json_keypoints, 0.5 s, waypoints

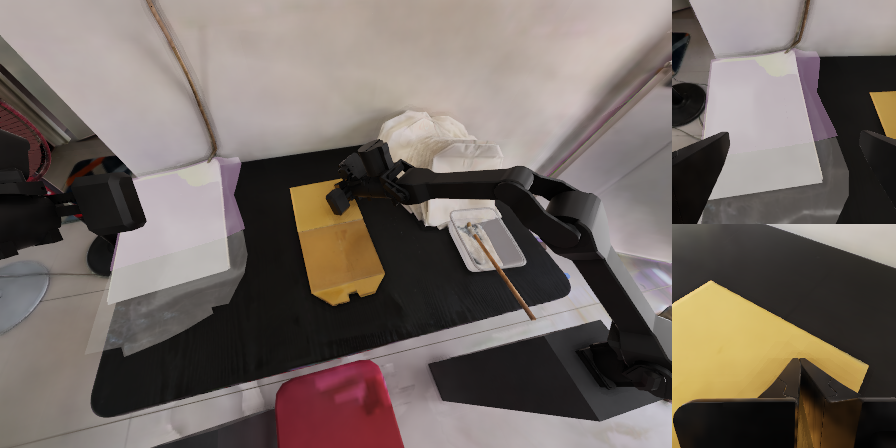R 548 -1 15, 66 49 -57, 60 -80 0, 0. L 349 382 279, 75 -3 -66, -3 -100 1, 86. Camera 84 117 530, 54 -13 -83, -23 -97 1
{"right": {"points": [469.8, -60.0, 83.9, 542.4, 7.2, 15.4, 554.5, -8.7, 15.4]}, "left": {"points": [259.7, 385.3, 358.4, 348.0, 328.9, 279.5, 351.0, 434.8, 278.3]}}

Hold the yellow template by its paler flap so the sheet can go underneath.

{"right": {"points": [468.9, -64.8, 85.8, 541.3, 1.3, 15.9, 553.3, -14.7, 16.0]}, "left": {"points": [259.7, 385.0, 358.4, 348.2, 328.7, 279.7, 351.1, 434.6, 278.5]}}
